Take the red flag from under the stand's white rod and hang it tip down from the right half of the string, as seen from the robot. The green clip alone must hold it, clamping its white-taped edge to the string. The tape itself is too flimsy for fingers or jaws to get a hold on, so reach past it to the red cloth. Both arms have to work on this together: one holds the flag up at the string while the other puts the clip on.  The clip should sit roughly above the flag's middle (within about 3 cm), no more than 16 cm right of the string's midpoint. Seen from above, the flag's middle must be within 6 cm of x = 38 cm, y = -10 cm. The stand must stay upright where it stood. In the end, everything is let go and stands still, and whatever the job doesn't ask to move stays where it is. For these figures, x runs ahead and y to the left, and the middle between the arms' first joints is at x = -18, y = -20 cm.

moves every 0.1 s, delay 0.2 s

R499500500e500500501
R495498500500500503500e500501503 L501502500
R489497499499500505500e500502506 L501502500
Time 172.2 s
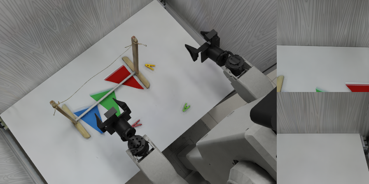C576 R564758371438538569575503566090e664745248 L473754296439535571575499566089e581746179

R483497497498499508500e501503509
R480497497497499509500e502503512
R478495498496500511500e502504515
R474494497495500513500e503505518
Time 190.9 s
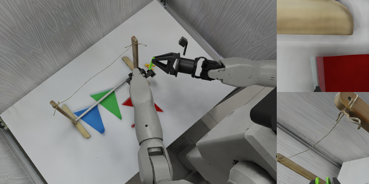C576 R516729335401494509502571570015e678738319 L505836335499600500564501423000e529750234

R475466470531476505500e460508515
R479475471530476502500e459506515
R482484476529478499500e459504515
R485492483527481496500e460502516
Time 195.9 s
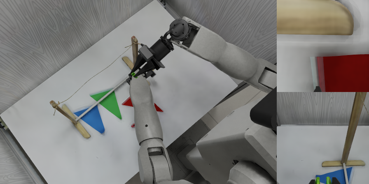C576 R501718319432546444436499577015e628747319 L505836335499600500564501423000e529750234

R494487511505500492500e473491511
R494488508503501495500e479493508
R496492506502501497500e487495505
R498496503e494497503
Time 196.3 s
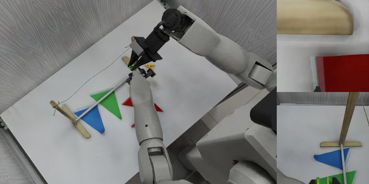C576 R499714323438558448436500577015e618745323 L505836335499600500564501423000e529750234

R499498501
hold
hold
hold
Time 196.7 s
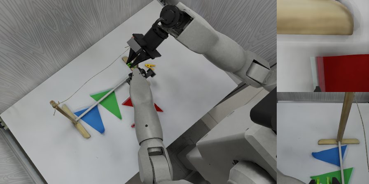C576 R499713324438559449436500577015e615744324 L505836335499600500564501423000e530750234

L501506496500498500528
L501511493500496500528
L502513491500496500522
L503513491499497499505
L502511495
L501508497500498500500
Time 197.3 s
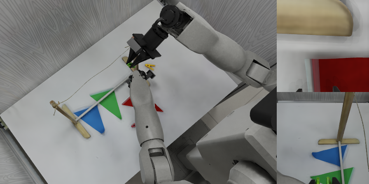C576 R499713324438559449436500577015e615744324 L506840333499600500567501425027e531750234

L501505499
L500506499
L501508499
L501508499
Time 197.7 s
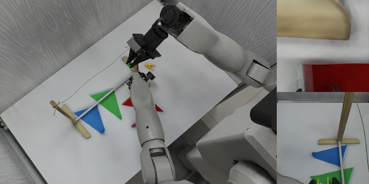C576 R499713324438559449436500577015e615744324 L506843332499600500568501426027e532750234

L500504500
L500503500
L500503499
L500503498
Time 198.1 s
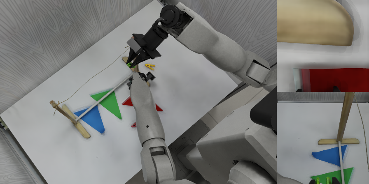C576 R499713324438559449436500577015e615744324 L506844333499600500568501427027e532750235

L500503498
L500503498
L500502498
L500502498
L500502498
L500502498
L500502498
L500502498
L500502498
L500502498500499500473
L500502498500499500473
L500501498499500500485
L502501496498500499492
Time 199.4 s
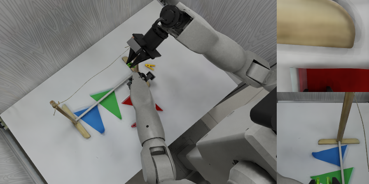C576 R499713324438559449436500577015e615744324 L505844334499600502569502427009e532750235

L502501497499500499492
L501501498499500500492
L501501498
L502501499
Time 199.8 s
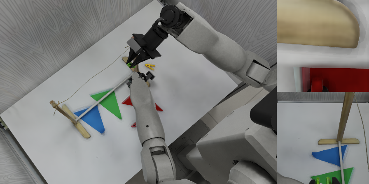C576 R499713324438559449436500577015e615744324 L506844333499600501569501427009e533750235

L501501499
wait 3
R494503506499500499500 L501490498
R489505513498501498500 L502479497
R486506517498501498500 L498467500507501505492
R486502516498501499500e494491516 L488457507515501512492
R490500510e500492516 L489467507513500510492
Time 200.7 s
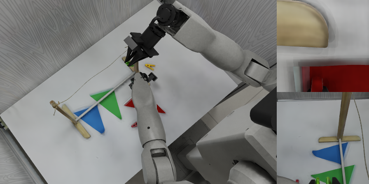C576 R496716328439560448437504578015e614743326 L509840330500600500568500427009e533751230

R491502512 L492469503511500509492
R492505514499501498500 L491464504513500511492
R492504510 L492463508512501510492
R493503509 L492463506512501509492
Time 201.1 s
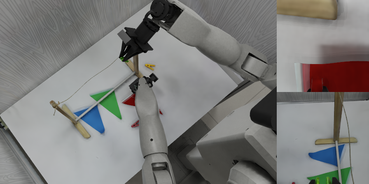C576 R491716332439560447438506578015e611740329 L507828331486598516567521428009e533753218

R492503509499501500500e499494510 L490460505514500511492e510502475
R493501508e500494511 L491463506513500510492e512502480
R494503509 L495466503511500509492
R495506508 L496461504513501510492
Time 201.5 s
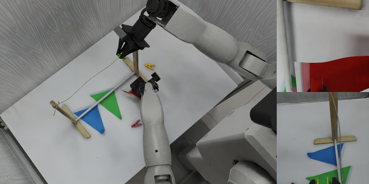C576 R488718335439559447439508579015e610739331 L503816331473592529562540433009e536753209

R496506506 L493460508513501510492
R496505505 L491462503512501510492e513500483
R495505505 L490459503513500511492e517500482
R495504505e500496507 L494463504512500509492
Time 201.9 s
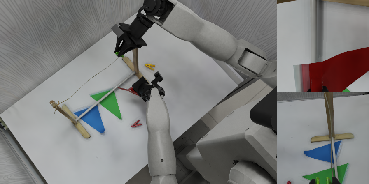C576 R487721337440560447439509579015e610738333 L503806331464584541556555437009e539753201

R497501502e502496508 L500463506512501508492
L494456506514501511492
R501499502 L491458506513500510492e513499489
L492462502512500510492e515499489
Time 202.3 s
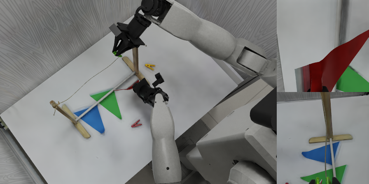C576 R485722338439559447439509579015e610737334 L503794332454571554547571447009e544753195

L492459501513500511492
L497461504512501509492
L495459504512501509492
L492455504514501511492e510498491
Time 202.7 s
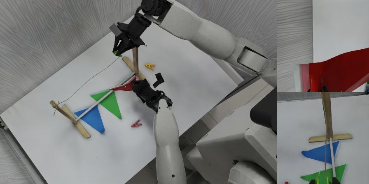C576 R486722338439559447439508579015e610737334 L501784330446559561539581456009e548752190

L492459503512501510492e511499493
L494462501512500509492
L495456503514501511492
Re502498505 L494459503512501510492
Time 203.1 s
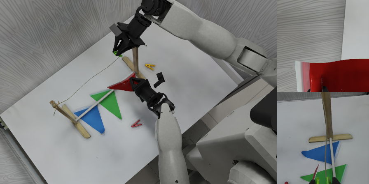C576 R486722338439559447439508579015e610737334 L499773330441543568528590468009e551752186

Re503497506 L494460502511500509492
R500500502 L493460501512500510492
L493460501512500510492
L494472500508500506492
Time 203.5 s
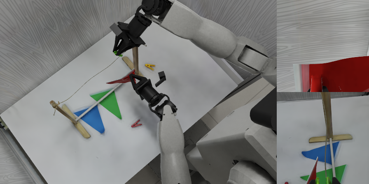C576 R486722339439559447439508579015e611737335 L499760331437523574515597483009e553751184

L494475501507500505492
L494473501507501506492
L494472501507501506492
L494474501507500505492e503500501
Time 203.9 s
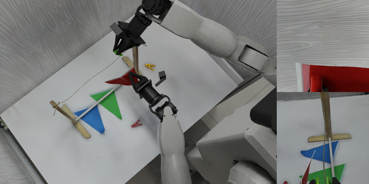C576 R486722339439559447439508579015e611737336 L498754331436513576509599490009e553751183

L495477501506500505492e505501502
L496479500505500504492
L497478501505500504492
L497477501506500504492
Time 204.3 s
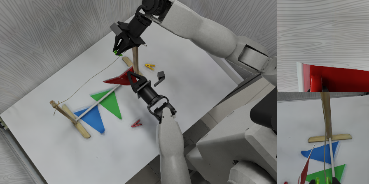C576 R486722339439559447439508579015e611737336 L497750330436507577504600494009e553751182

L496478502506500504492
L496482502504500502492
L496485501503500502492
L496484501503500502492
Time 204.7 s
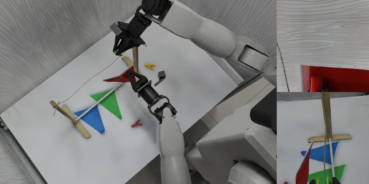C576 R486722339439559447439508579015e611737336 L497748330436503577501600497009e554751182

L496485501503500502492
L496485501503500502492
L496485501503500501492
L497488501
